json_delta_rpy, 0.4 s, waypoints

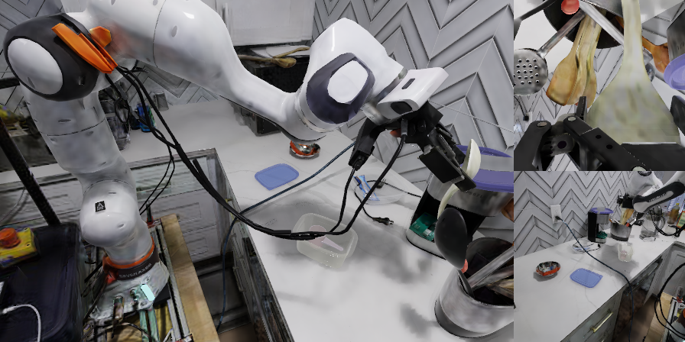R 597 -396 316, 50 -62 -61, 80 60 4, 80. Camera 114 -558 577, 36 74 -57, 90 -44 -1

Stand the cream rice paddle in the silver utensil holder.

{"arm": {"position": {"x": 13.5, "y": -48.7, "z": 2.1}, "rotation": {"roll": -1.1, "pitch": -1.8, "yaw": -1.1}, "grip": 0.46}}
